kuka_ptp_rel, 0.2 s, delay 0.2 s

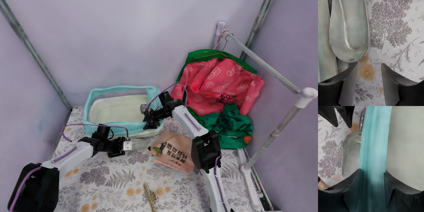R joints 21 134 125 -53 -61 -68, 448 12 171, -10 90 -43, 97 18 16, 33. L joints -17 98 61 -25 32 69, 357 140 73, 24 -60 -76, -96 -3 -28, 38. Camera -54 -48 873, 67 -3 -74, -5 -100 -1

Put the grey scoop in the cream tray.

R: GRIP(0.0)
L: PTP_REL {A1 -0.16, A2 0.01, A3 -0.11, A4 0.36, A5 -0.12, A6 -0.37}
L: GRIP(38.7)
